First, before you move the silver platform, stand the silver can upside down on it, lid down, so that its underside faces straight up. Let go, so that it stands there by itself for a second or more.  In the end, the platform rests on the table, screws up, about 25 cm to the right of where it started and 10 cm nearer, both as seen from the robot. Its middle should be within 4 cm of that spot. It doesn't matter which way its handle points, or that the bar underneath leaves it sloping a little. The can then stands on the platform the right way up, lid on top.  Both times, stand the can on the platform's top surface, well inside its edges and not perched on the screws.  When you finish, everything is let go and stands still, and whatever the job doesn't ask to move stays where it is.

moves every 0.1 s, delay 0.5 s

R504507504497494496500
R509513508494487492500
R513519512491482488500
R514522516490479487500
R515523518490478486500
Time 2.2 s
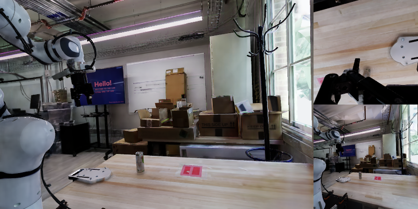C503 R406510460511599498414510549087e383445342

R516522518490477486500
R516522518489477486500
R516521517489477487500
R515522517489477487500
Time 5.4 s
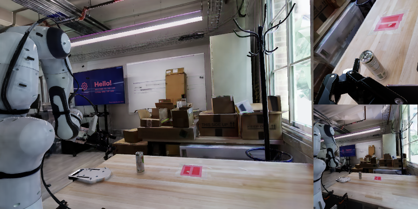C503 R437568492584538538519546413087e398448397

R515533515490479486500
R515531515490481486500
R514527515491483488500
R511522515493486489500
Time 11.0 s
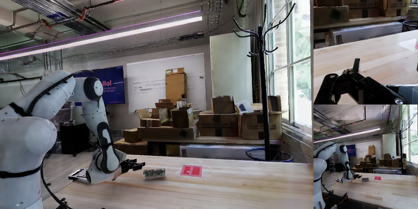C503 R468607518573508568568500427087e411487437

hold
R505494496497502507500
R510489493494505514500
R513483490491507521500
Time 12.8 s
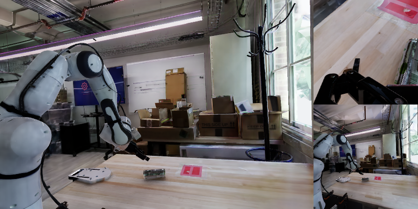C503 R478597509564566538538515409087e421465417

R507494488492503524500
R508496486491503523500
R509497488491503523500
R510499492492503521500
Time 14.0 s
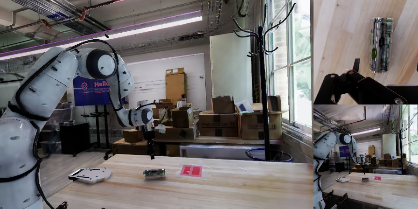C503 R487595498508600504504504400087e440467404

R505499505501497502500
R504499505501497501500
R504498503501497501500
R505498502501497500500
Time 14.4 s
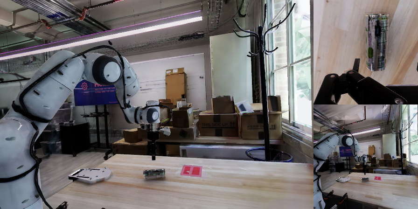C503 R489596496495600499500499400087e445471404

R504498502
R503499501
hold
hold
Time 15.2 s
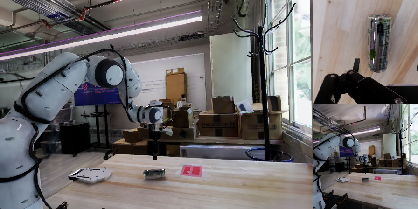C503 R490596498493600500501500400087e447473405

R501513501500500500487
R501527502500501500487
R503540503500501500490
R506548505
R508537505
R508534505500501497500
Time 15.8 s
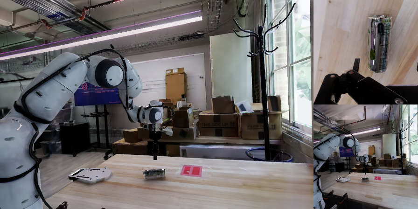C503 R490596498493600500502500400086e447474405

R508530506500501496500
R507527506500501495500
R507523505500501495500
R506521505500502495500
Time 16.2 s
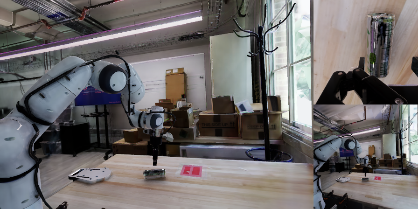C503 R489606497489599499501499400074e450479406

R506518504500502495500
R507515504500502495500
R506514503500501495500
R506513503500501495500
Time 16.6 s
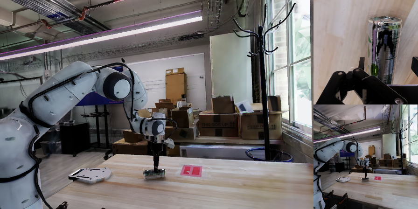C503 R490614497488599499501499400074e453484408

R506513503500501495500
R506513503500501495500
R506511503500501495500
R506508503500502495500
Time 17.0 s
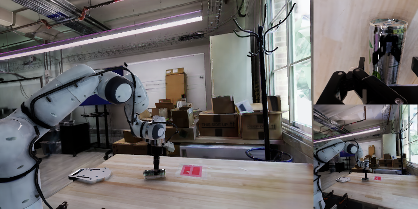C503 R490619498488599499501499400074e454487409

R506506503500502495500
R506504503500501495500
R505503503500501495500
R505503503500501495500e493499508
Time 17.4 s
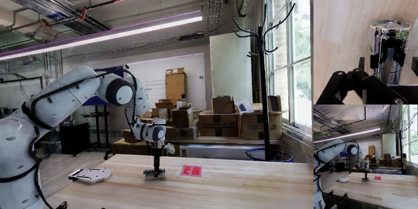C503 R490622498488599499501500400074e455489410

R503503502499501496500e493498508
R502501501
hold
R501497499
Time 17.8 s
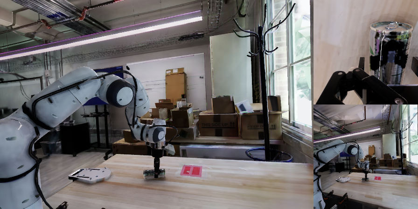C503 R490623498489599500501500400074e455490410

R502498498
R501498497
R499498498
R498498499
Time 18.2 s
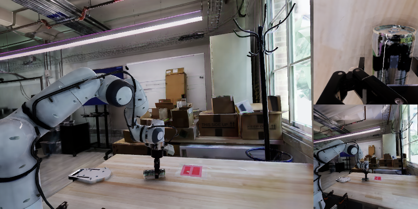C503 R491624499492600499500499400074e454490412

R498498499
R498498499
R497498499
R497499498
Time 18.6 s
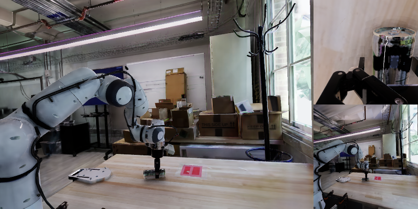C503 R492624499493600499500499400074e453490413

R497499498
R497500498
R497500498
R498500499
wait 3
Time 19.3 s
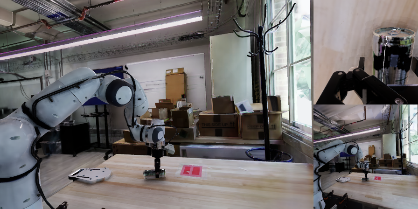C503 R492624499493600499500499400074e453490412

R500500500501500500460
R500500500501500500460
R500500500501500500460
R501500501501500500460
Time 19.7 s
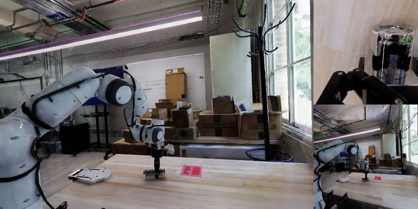C503 R491624498493600499500499400074e453490412

R501500501501500500460
R501500501501500500460
R501500501500500500460
hold
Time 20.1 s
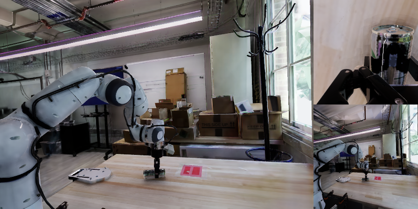C503 R491624498493600499500499400057e453490412

hold
hold
hold
R499481501500502499490
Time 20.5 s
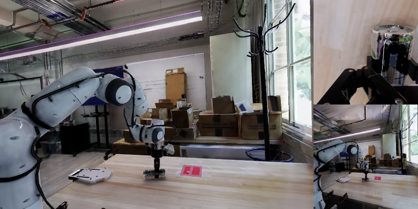C503 R491624498493600499500499400054e453489412

R498463502500505497490
R494453502501512493490
R489449500501518489490
R482452498501523487490
R477458497501525485490
R474463496502525484490
R473466497504525484490
R470468498505526484490
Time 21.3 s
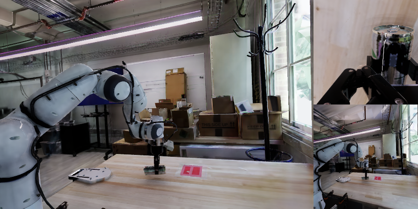C503 R491617500495600502494501400054e451485411

R468469499507526484490
R465470501508526484490
R462471502509525485490
R460473504511524485490
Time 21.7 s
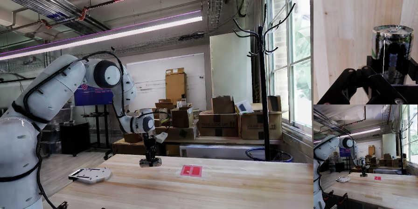C503 R484606502508600504471506404054e441473412

R459475505512524486490
R472480503510517489490
R471482504510517490490
R471483506512518489490
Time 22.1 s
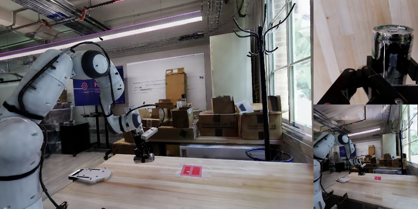C503 R475600503521598506452515413054e429466413

R478485506510515490490
R472485507511515490490
R469484508512517489490
R476484506510514490490
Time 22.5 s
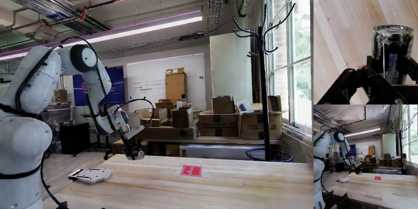C503 R461595505535593508436530429054e416460413

R472484508511515489490
R470484509513516488490
R476484508512514489490
R472485510514514489490
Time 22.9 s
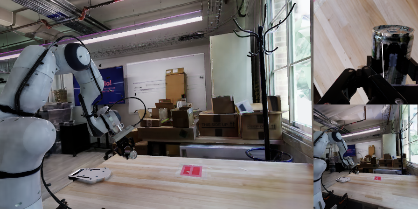C503 R451593506543589511429541443054e409458414

R470485511515515488490
R476486511514513489490
R472487513515513489490
R469488515517514488490
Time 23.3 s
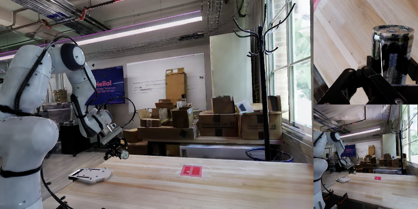C503 R440592508551585513425551458054e402458414

R475489516515512489490
R470491519517512488490
R467491522519513488490
R474492523517510489490
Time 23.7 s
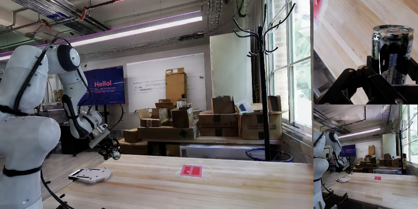C503 R429591509559580515424560475054e396458415

R470493524518510489490
R467492525521511488490
R475492524518509489490
R470492525520510489490
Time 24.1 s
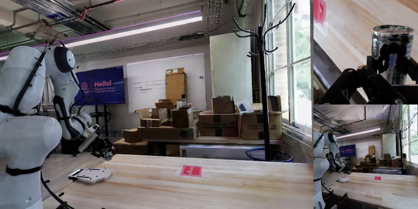C503 R418590509566573517427568493054e390459416

R466492525523511489490
R462491526526511488490
R458492526528511487490
R459493526529510487490
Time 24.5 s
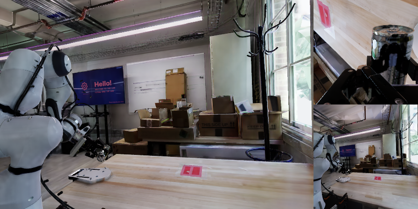C503 R408590511573566519432572511054e383461418

R461493526530510487490
R465493526531509488490
R468492525531508488490
R471492524532507488490
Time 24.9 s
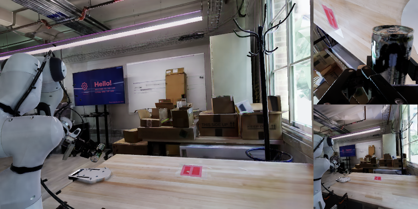C503 R398589513579557522439573532054e376466421

R474493523532506488490
R478496522533505488490
R481500521533504488490
R485504520533502488490
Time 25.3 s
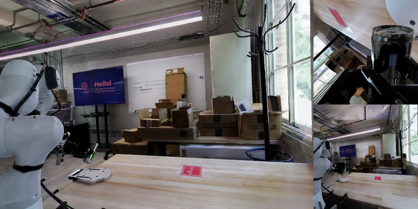C503 R386589515586544525450566556054e366474424

R488507519534501488490
R491509518534500489490
R492511517534499489490
R492512516534497489490
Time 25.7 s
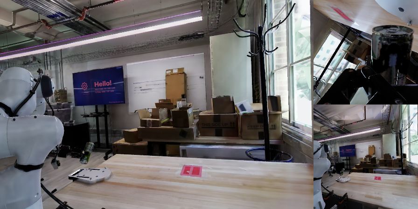C503 R379591517591531528460552575054e358483426

R492512516535496489490
R491513515528496490490
R490511515521496492490
R489508515516496493490
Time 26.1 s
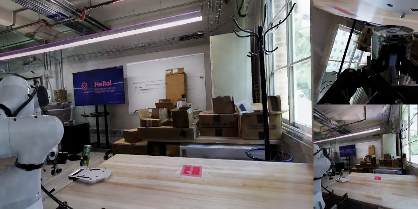C503 R378596518594516531466532588054e351495428

R489503514513496494490
R489496513511497494490
R490495512509497494490
R490498512507496495490
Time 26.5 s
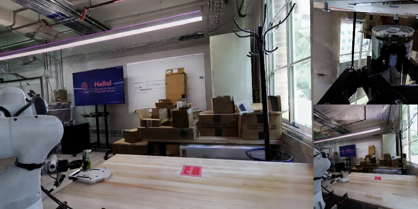C503 R379604518594503533467511594054e346507429

R490501511507496496490
R491504510506496496490
R491506510506496497490
R491506510505496497490e493521495
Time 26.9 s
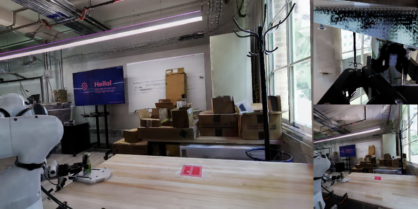C503 R378608519594499533467505594054e345515430

R491506510505496498490e493519495
R491506509505496498490
R491506508504497499490
R492507508504497500490
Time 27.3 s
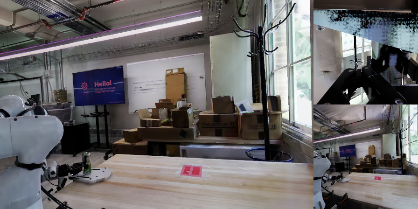C503 R378608520594497533467504594054e345517430

R492507508504497500490
R492506507503497500490
R493506505503498500490
R494506504502498500490
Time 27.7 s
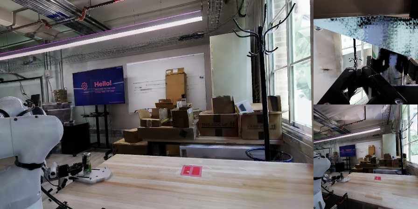C503 R378608520594494534467504594054e344518429

R495506502
R497506501
R498506501
R498506500
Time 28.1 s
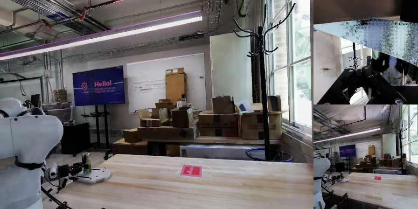C503 R377608521594493534466502594054e343520429

R498506500
R499506500
R499506499
R499506499
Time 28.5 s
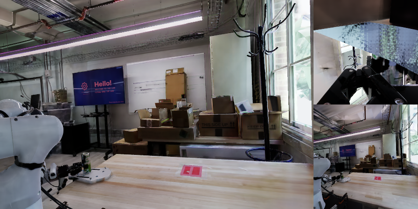C503 R376608522593492535465501594054e343521428

R499506499
R499506499
R499506499
R499503499500499501534
R499501499500499501534
R499501499499499501534
R500496498500500500525
R501492498500501499516
R501490499501501499506
R502489499
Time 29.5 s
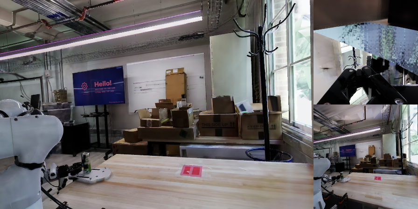C503 R376608522593492536464500593058e343522428

R502489498
R502490498
R502490498
R502491498
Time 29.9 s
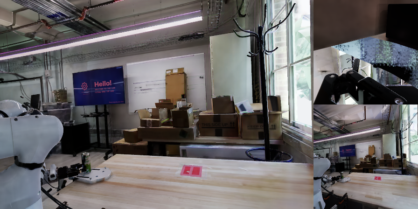C503 R375611522593494537463501593087e342522428

R502493498
R502495498
R502498498
R502500498
R501501498
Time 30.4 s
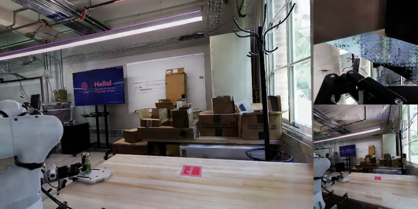C503 R375610522593493536463500593087e342522428

hold
hold
hold
hold
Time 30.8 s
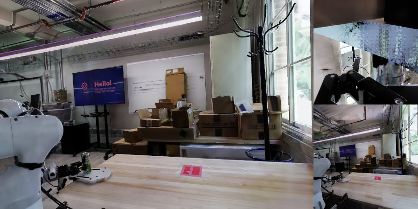C503 R376608522593492536464500593087e342521428

hold
hold
hold
hold
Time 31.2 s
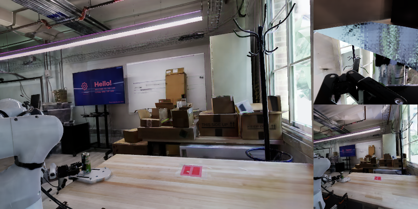C503 R376608522593493536464501593087e342521428

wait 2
R500500501500500500460
R500500501500500500460
R500500501500500500460
R500500501500500500460
R500500501500500500460
R500500500500500500460
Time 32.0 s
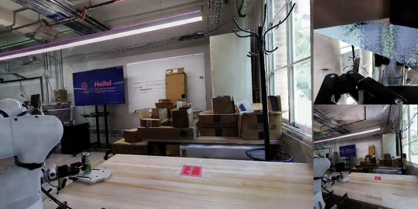C503 R376608522593493536464500593086e343521428

R500500500500500500460
R500500500500500500460
hold
hold
